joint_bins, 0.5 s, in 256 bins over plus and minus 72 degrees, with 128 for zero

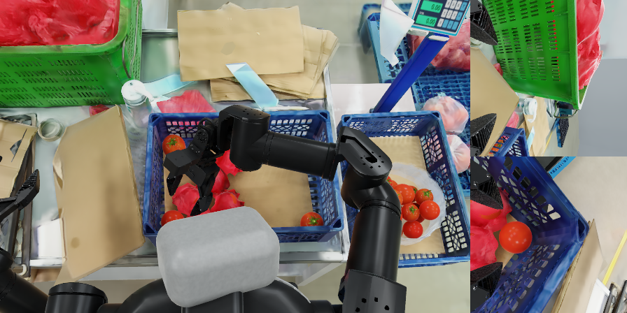R joints -76 -20 89 -94 -26 22 70, 315 104 334, -46 40 -79, 72 69 -7, 75. L joints 0 10 60 -137 -10 57 -88, 377 455 509, 90 -34 -26, -35 -94 1, 92. Camera 12 -26 1397, 38 -1 -92, -2 -100 1

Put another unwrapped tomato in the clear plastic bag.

128 129 128 129 128 128 128 210 128 128 128 128 128 128 128 255
